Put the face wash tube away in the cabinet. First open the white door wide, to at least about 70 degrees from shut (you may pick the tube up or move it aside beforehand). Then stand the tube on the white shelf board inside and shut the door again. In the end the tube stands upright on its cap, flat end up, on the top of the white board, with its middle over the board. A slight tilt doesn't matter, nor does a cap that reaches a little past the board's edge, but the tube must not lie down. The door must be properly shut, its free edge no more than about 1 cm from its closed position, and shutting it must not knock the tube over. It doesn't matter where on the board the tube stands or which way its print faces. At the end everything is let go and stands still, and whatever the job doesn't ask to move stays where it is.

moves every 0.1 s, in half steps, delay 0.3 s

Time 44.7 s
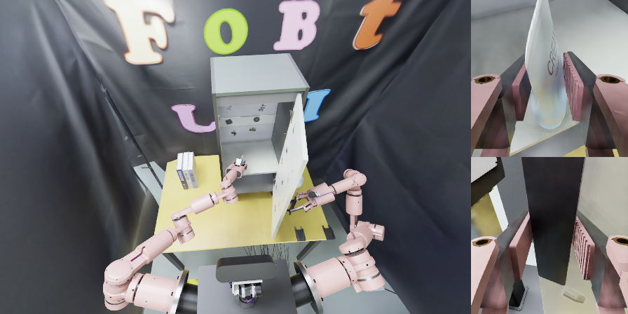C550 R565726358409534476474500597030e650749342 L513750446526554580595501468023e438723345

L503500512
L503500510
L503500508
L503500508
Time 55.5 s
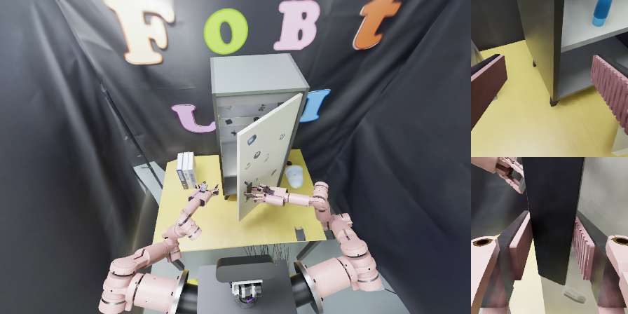C550 R514726381414535537540500592029e617754350 L468742402525553581596501470065e421755334

R481500521500508500490 L479500489e507512486
R481500521500510502490 L477500488500498500500e511512485
R487498511500506502490 L489502491
R489500513500506500490 L496502496
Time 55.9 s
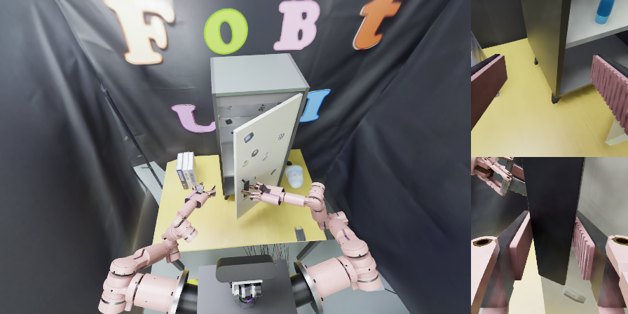C550 R511726384416535542545500589029e612754350 L465741399525553581596501471065e420756333

R485500521500510500490
R482500523500510500490
R483498521500510500490 Le517506487
R489498513 Le519506485
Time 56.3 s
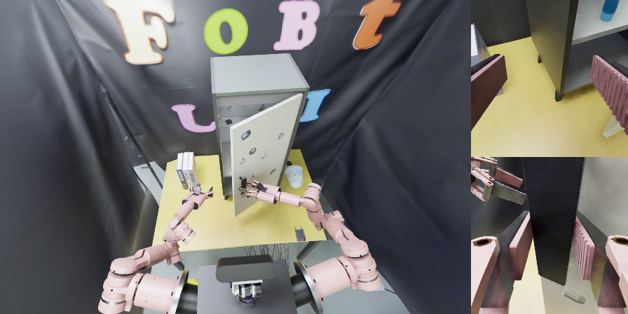C550 R508726388419534547550500587029e608754349 L462742398524553581596500472065e421758331

R489500515500506500490e492494503
R487500521500508500490
R484498523500508500490
R484500523500510500490
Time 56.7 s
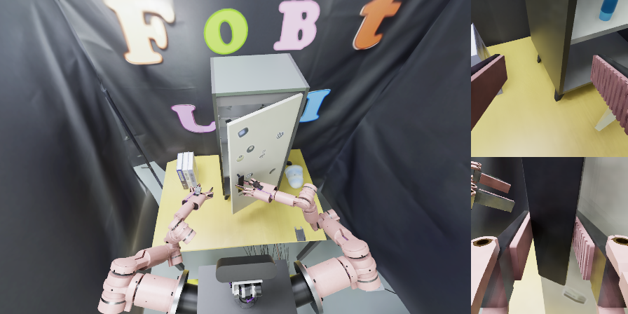C550 R505726392422535552555500583029e603753349 L462742398524553581596500471065e423758330

R489500513500506500490
R489498513500506500490 Le515504489
R488498523500510500490 Le515504489
R488500525500510500490
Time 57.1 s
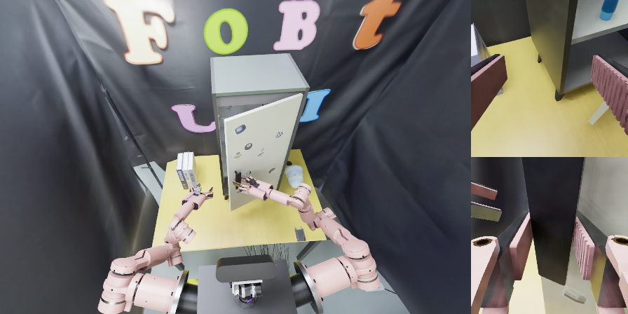C550 R502726397425535557561500580029e598752349 L462742398524553581596501471065e423759329

R486500523500508500490
R491500515
R491500515500506500490
R490500523500510500490
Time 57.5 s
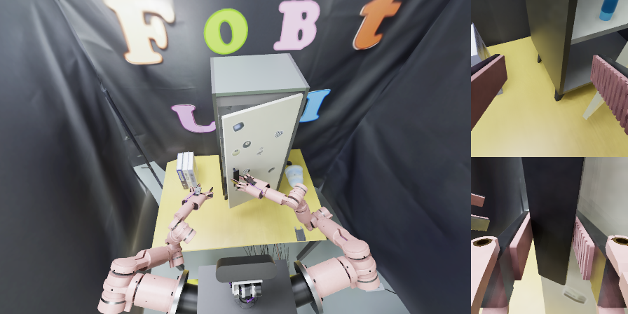C550 R499726401429535561566500576029e594751349 L462742398524553581596500471065e425759328

R488500523500510500490
R488498523500510500490
R491500515
R491500517500506502490
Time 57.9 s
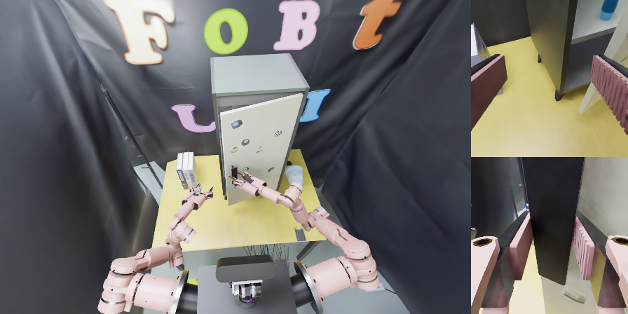C550 R497726406433535566570500571029e590750348 L462742398524553581596501471065e425759328

R492500526500508500490
R490500523500510500490
R490498523500510500490
R495500518
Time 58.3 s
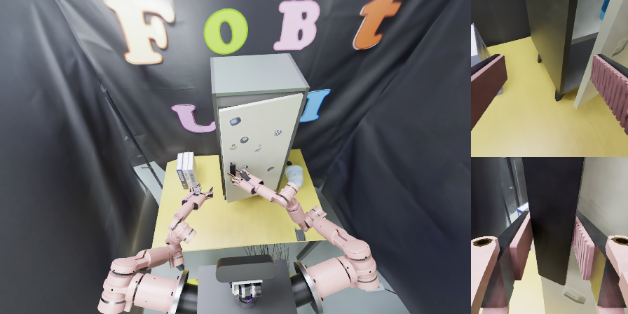C550 R495726410437535569574500567029e587749347 L462742398524553581596501471065e425759328

R495500516500506500490
R495500520500508500490
R495498520502506500490
R495498518500506500490
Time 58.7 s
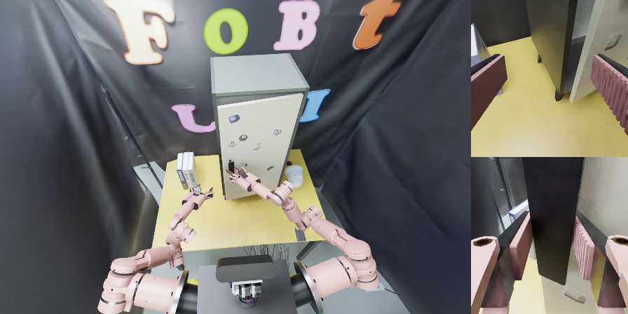C550 R494726415441535573578500563029e583747347 L462742398524553581596501471065e425759328

R495500516500506500490 Le508502495
R495498514500506500490 Le508502495
R497500510
R499500510500504500490
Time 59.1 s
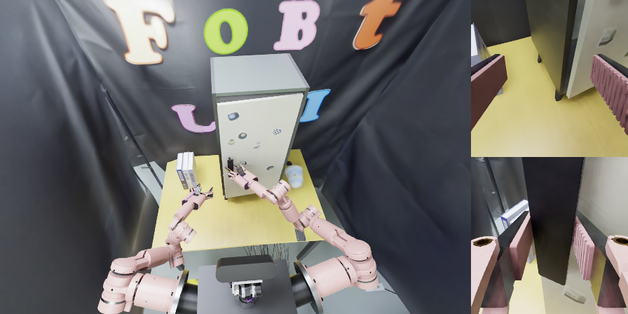C550 R493726419445535576581500559029e581746346 L462742398524553581596501471065e425759328

R499500512
R497500510500502500490
R497500510500504500490
R499500510
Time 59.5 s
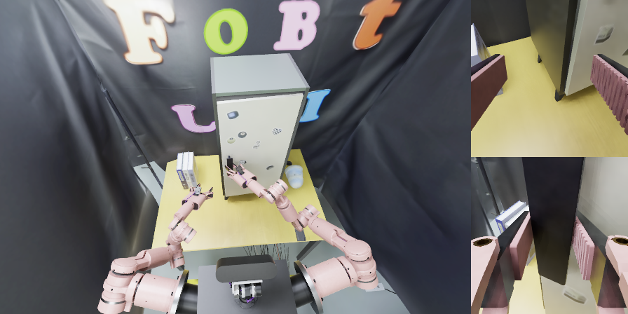C550 R492726421447535577583500556029e579745346 L462742398524553581596501471065e426759327

R500500506500502500490
R500500506
R498500506500502500490
R500500506
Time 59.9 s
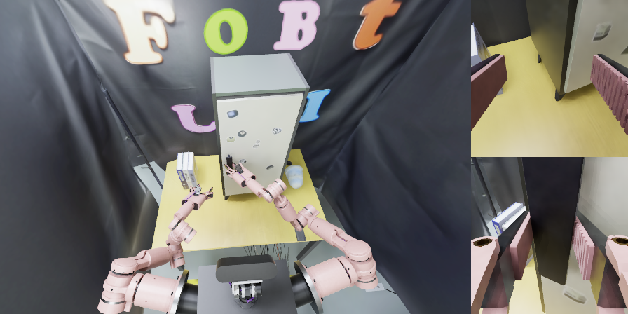C550 R492726423449535578584500555029e578744346 L462742398524553581596501471065e426759327

R500500506502502500490
R500500506
R500500504500502500490
R500498504
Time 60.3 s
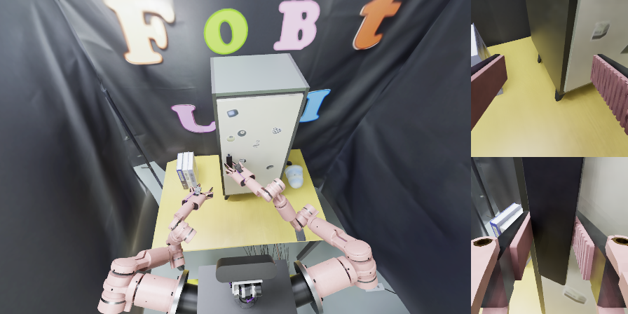C550 R491726425450534579585500553029e577744346 L462742398524553581596501471065e426759327

R500500506500502500490
R500500506
R500500504
R502500504500502500490
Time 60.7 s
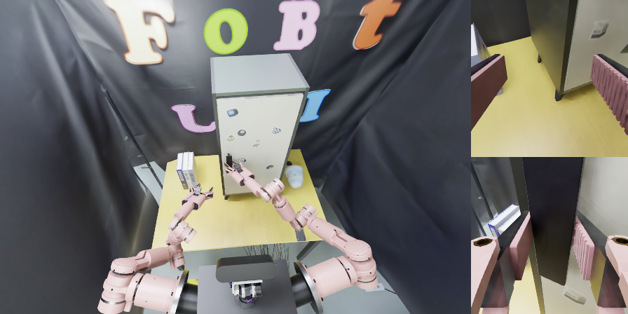C550 R491726426451534580585500552029e577743346 L462742398524553581596501471065e426759327

R502500506
R500500506500502500490
R500500504
hold
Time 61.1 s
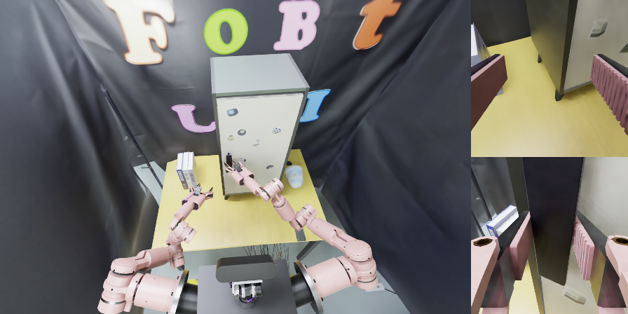C550 R491726426451534580586500552029e576743346 L462742398524553581596501471065e426759327

hold
hold
hold
R500500502500502500522
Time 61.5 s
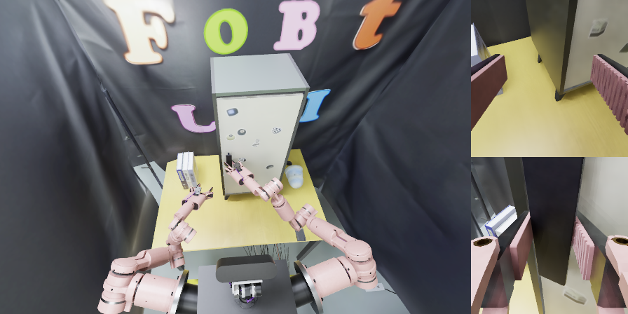C550 R491726427452534581586500551029e575743346 L462742398524553581596501471065e426759327

R500500502500502500522
R500500500500500500519
R502500500500500500505
hold
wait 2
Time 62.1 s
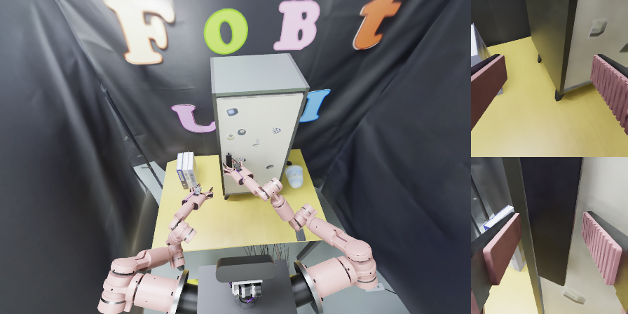C550 R491726427453535581586500550049e575743346 L462742398524553581596501471065e426759327

R505496490
R511492481
R509492485
R509492485
R511492479
R507494486
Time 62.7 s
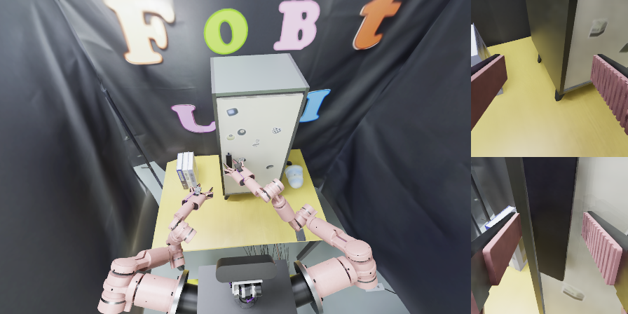C550 R492724425453534581587501550049e575743345 L462742398524553581596501471065e426759327

R507494488
R511492483
R509492483
R507490484
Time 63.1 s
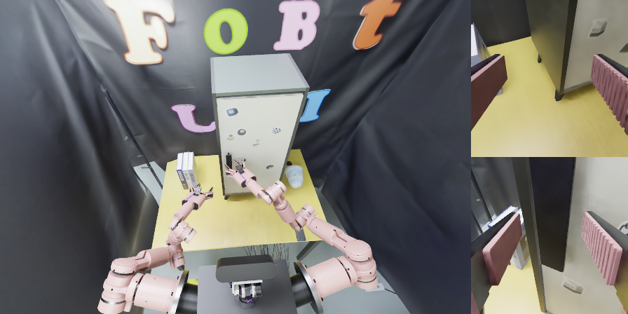C550 R494722421453534581587501550049e575743345 L462742398524553581596501471065e426759327

R509484483
R507486488
R505484492
R507478490
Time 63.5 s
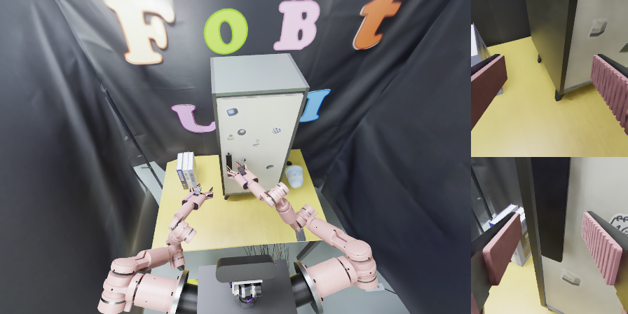C550 R496721418453535581587501550049e576743345 L462742398524553581596501471065e426759327

R505482492
R502482494
R503476492
R502480494
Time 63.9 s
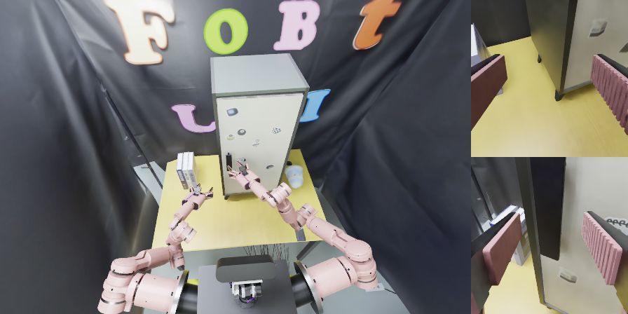C550 R498718416453535581587500550049e575742346 L462742398524553581596501471065e426759327

R502492498
hold
hold
hold
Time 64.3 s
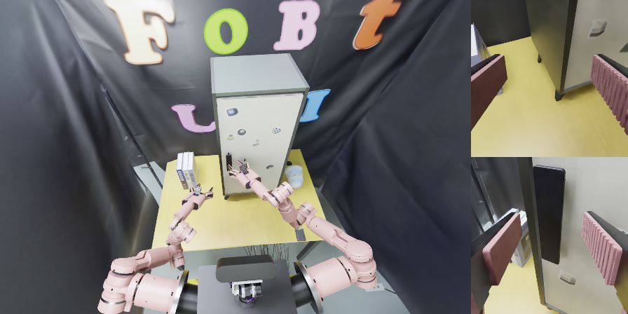C550 R499714415453534581587500550049e574739347 L462742398524553581596501471065e426759327

hold
hold
hold
hold
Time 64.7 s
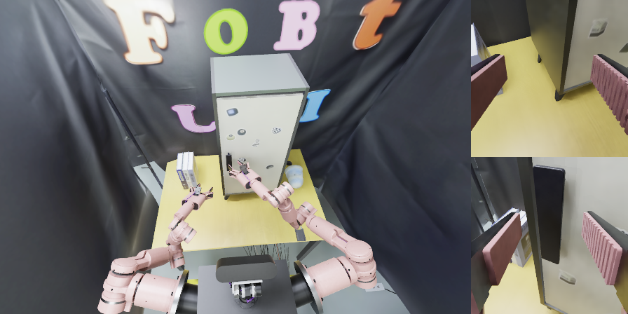C550 R499714415453534581587500550049e573739347 L462742398524553581596501471065e426759327

hold
hold
hold
hold
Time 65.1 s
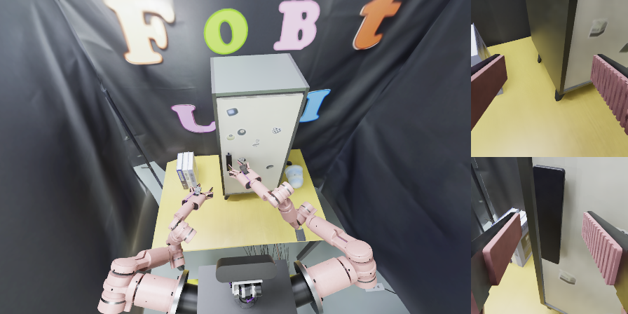C550 R499714415453534581587500550049e573739347 L462742398524553581596501471065e426759327

hold
hold
hold
hold
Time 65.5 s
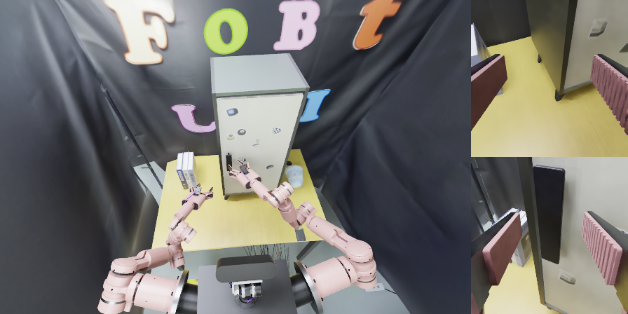C550 R499714415453534581587500550049e573739347 L462742398524553581596501471065e426759327

done
